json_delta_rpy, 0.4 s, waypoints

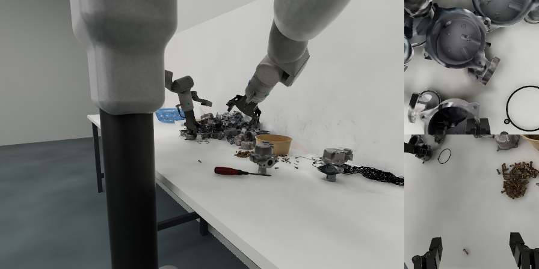R 335 -31 169, 29 79 -54, 58 -59 -56, 72. L 395 387 25, 29 11 -95, 19 -98 -5, 5. Camera -156 -636 259, 49 85 -19, 86 -50 0

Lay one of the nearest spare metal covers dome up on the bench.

{"right": {"position": {"x": -3.3, "y": 42.2, "z": 13.2}, "rotation": {"roll": 11.9, "pitch": 9.7, "yaw": 0.8}, "grip": 1.00}, "left": {"position": {"x": -24.2, "y": -9.0, "z": 75.9}, "rotation": {"roll": -5.3, "pitch": -4.9, "yaw": -2.3}, "grip": 0.00}}
